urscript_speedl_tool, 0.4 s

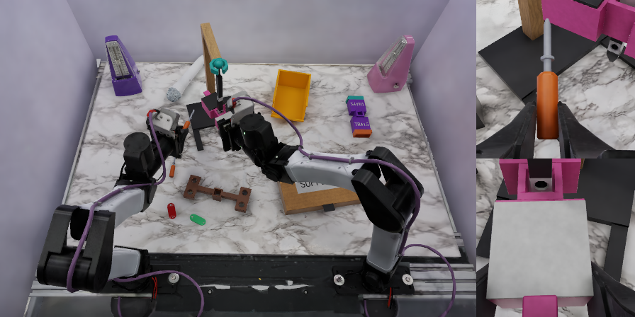R -13 795 559, -47 31 82, 86 -1 50, 50. L -141 784 543, 44 11 89, 90 0 -44, 13. Camera 936, 1 87 50, 100 -1 0

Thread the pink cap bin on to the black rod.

speedl(in_tool([0.023, 0.000, -0.005, 0.00, -0.01, 0.00]), a=5) # right
rq_move(139) # right
speedl(in_tool([0.000, 0.000, 0.000, 0.00, 0.00, 0.00]), a=5) # left
rq_move(255) # left
